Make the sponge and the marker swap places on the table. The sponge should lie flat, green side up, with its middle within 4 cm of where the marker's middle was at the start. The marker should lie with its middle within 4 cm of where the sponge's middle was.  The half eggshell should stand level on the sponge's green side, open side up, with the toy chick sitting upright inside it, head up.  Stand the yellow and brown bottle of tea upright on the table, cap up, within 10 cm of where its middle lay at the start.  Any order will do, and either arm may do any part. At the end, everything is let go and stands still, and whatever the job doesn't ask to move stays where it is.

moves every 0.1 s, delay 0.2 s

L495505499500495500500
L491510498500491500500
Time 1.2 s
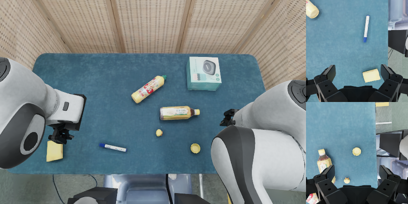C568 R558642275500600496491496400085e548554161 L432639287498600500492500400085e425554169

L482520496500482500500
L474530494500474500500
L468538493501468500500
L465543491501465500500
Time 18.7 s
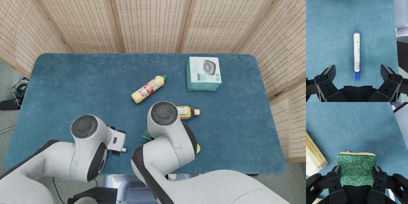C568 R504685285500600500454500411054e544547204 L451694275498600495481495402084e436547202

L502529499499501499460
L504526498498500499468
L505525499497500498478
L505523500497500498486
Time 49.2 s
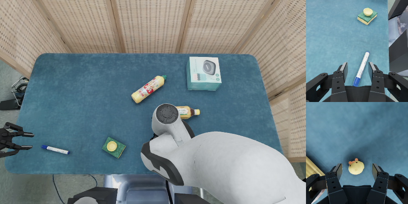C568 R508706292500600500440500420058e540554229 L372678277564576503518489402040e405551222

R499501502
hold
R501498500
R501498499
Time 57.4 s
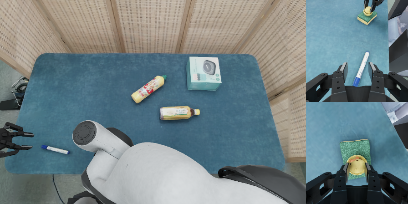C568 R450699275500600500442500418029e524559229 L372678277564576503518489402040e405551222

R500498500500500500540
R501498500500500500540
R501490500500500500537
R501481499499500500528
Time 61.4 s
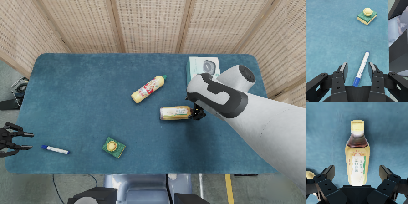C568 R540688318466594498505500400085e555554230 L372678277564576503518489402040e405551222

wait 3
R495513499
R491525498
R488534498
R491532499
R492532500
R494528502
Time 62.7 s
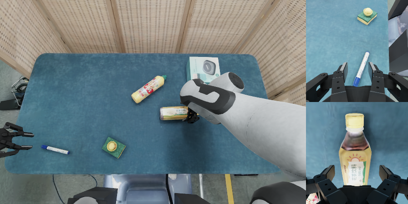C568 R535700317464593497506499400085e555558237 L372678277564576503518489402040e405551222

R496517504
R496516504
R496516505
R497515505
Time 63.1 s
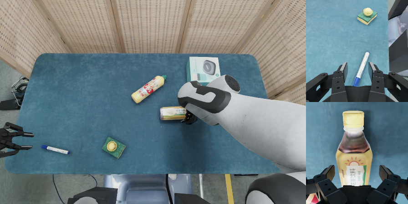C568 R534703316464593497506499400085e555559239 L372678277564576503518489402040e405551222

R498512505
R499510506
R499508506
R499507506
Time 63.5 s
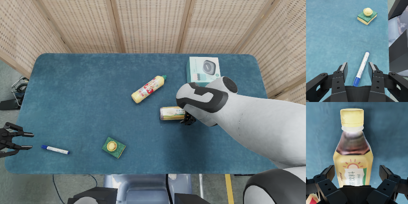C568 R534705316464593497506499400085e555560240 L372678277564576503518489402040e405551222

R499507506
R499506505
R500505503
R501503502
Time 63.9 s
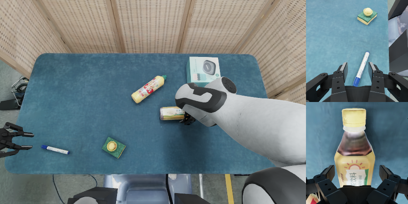C568 R533706317465594498505500400085e555561241 L372678277564576503518489402040e405551222

R502501501
R502499501
R502499500
R502499499
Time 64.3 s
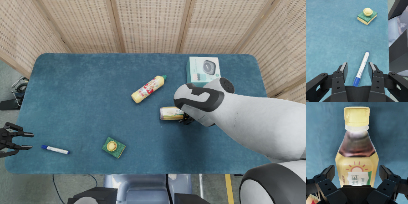C568 R533707318466594499505500400085e555561242 L372678277564576503518489402040e405551222

R501499499
hold
hold
R499499499
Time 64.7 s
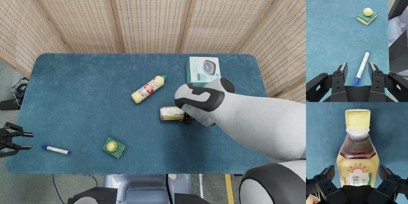C568 R533707318466594499505500400085e555561242 L372678277564576503518489402040e405551222

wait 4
R500498499499500500460
R500498499499500500460
R500498499499500500460
R500498499499500500460
R500498499499500500460
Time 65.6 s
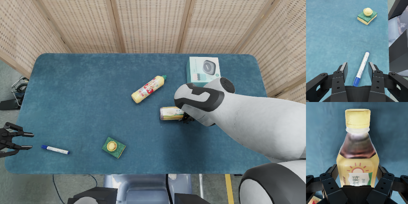C568 R533707318466594499505500400061e555561242 L372678277564576503518489402040e405551222

R500499499499500500460
R499499499499500500460
R499499499499500500460
R499489499499500500460
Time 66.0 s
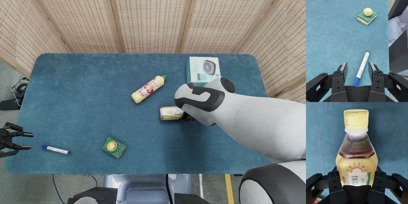C568 R534706318466594498505500400052e555561242 L372678277564576503518489402040e405551222

R499479499
R500459500501499494490
R502439502503499489490
R501435502505498478490
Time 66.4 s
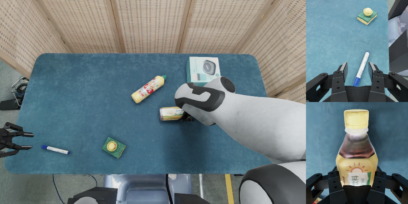C568 R533705317466594496506499400052e553559239 L372678277564576503518489402040e405551222

R500439498507497470490
R500452493509497465490
R499465491509497464490
R501475492509497463490
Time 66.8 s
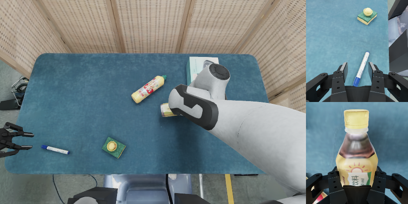C568 R534689320493600500512501401052e549554230 L372678277564576503518489402040e405551222

R503480495510497463490
R504482499510497463490
R502482503511496464490
R501482507511495464490
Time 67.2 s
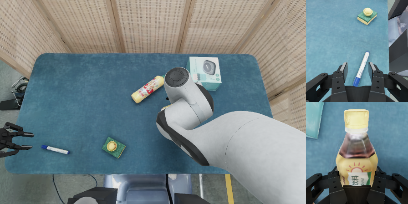C568 R534685316533594507517501402052e544552225 L372678277564576503518489402040e405551222

R499485510511495463490
R497489511510495463490
R494494512509495463490
R492500512509494463490
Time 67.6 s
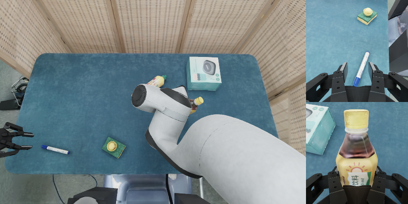C568 R537679315566573518523502403052e538554227 L372678277564576503518489402040e405551222

R492505512508494463490
R493515511507495472490
R493523510505497481490
R495523510503498489490
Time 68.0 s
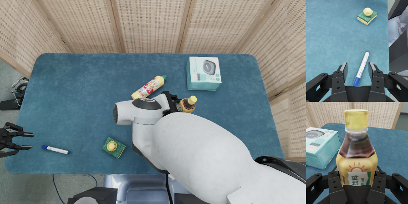C568 R536680316587541527529500404052e527562236 L372678277564576503518489402040e405551222

R498518510502499494490
R498508509501499497490
R498501507
R498498506
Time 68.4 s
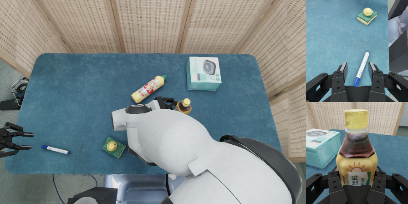C568 R535687317589536528530499405052e523567241 L372678277564576503518489402040e405551222

R499498505
R499499504
R499499503
R499499503
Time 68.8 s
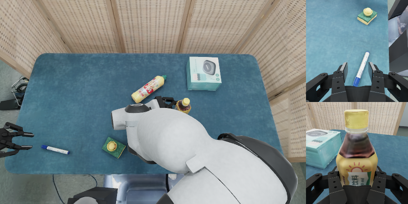C568 R535686318589536528530500405052e522568242 L372678277564576503518489402040e405551222

hold
hold
hold
hold
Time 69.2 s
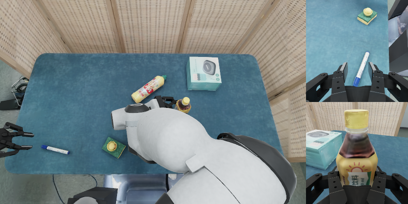C568 R535686318589534529531500405052e522568242 L372678277564576503518489402040e405551222

hold
R500500499500500500533
R501500499500500500533
R501500500500500500533
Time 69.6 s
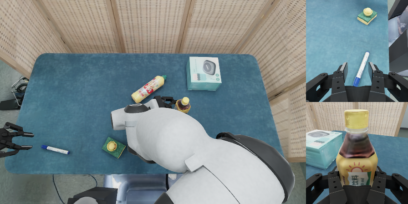C568 R535686318589534529531500405052e522568243 L372678277564576503518489402040e405551222

R501501500500500500525
R500504498500500502516
R500505497499500502506
R493503495
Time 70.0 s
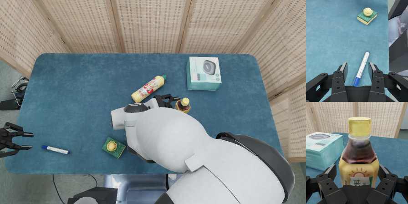C568 R535685319590533529531500405085e522568243 L372678277564576503518489402040e405551222

R487500493
R474494489
R464487485
R457481482
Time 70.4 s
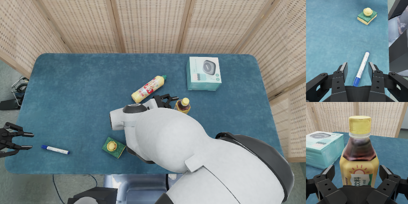C568 R532685319589533530532500405085e521568242 L372678277564576503518489402040e405551222

R453478480
R460481482
R468484484498502500500
R483491489497502500500
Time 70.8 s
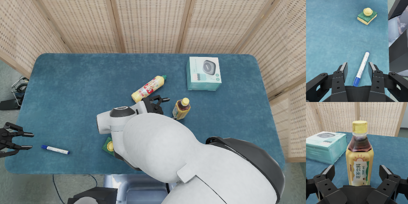C568 R519680315589533532533502406085e519568240 L372678277564576503518489402040e405551222

R493495492497503500500
R499498494496503500500
R500499494496503500500
R500500494496503500500
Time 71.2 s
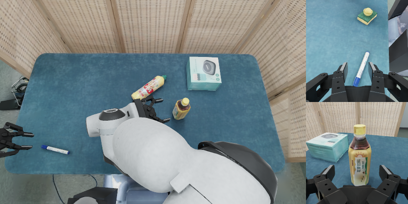C568 R515677313589533532533503406085e517568238 L372678277564576503518489402040e405551222

R500500494496503500500
R500499496497502500500
hold
hold
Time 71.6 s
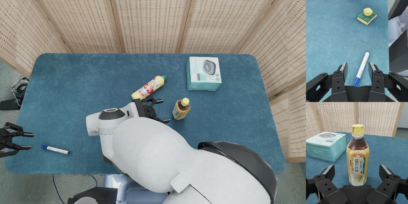C568 R515677312589534529531500405085e517568238 L372678277564576503518489402040e405551222

hold
hold
hold
hold
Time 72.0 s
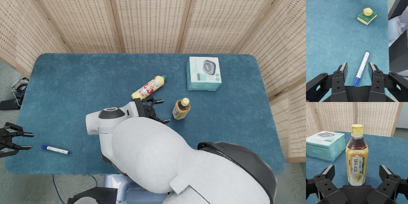C568 R515677312590534528530499405085e517568238 L372678277564576503518489402040e405551222

hold
hold
hold
hold
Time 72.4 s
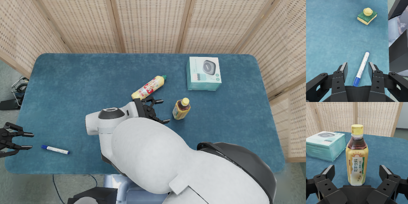C568 R515677312590534528531499405085e517568238 L372678277564576503518489402040e405551222

hold
hold
hold
hold
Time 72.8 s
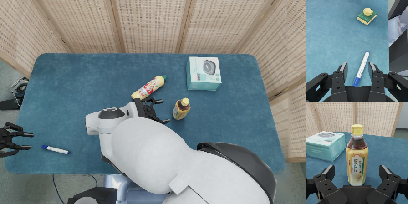C568 R515677312590534528530499405085e517568238 L372678277564576503518489402040e405551222

hold
hold
hold
hold
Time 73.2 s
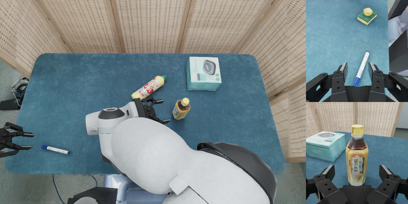C568 R515677312590534528530499405085e517568238 L372678277564576503518489402040e405551222

done
